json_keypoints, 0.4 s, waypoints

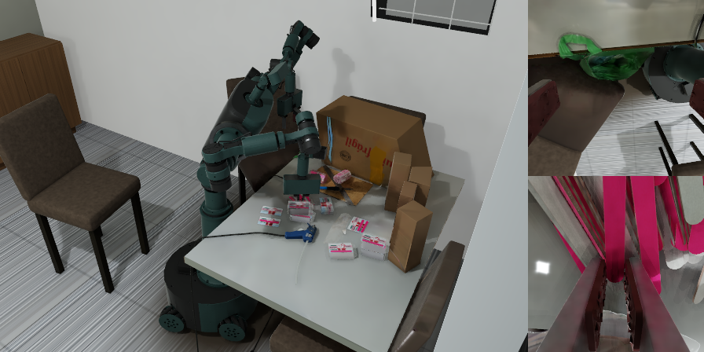R 451 -62 23, -1 1 -100, 97 23 -1, 9. L 349 308 219, 2 -2 -100, -45 -89 1, 78. Base. Head -8 63. Camera 580 -1672 1271, -15 81 -56, 98 18 0
{"right": {"points": [452.4, -62.6, 143.1, 436.9, -65.1, 23.2, 465.6, -58.4, 23.0]}, "left": {"points": [346.1, 310.5, 338.9, 326.6, 264.8, 219.3, 370.9, 351.8, 218.7]}, "base": [0.0, 0.0, 0.000], "head": [-0.139, 1.099]}

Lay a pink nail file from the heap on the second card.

{"right": {"points": [439.4, -60.0, 167.0, 424.8, -62.6, 47.1, 452.0, -56.3, 46.9]}, "left": {"points": [346.2, 310.5, 338.8, 326.4, 264.8, 219.1, 370.9, 352.2, 218.5]}, "head": [-0.139, 1.098]}
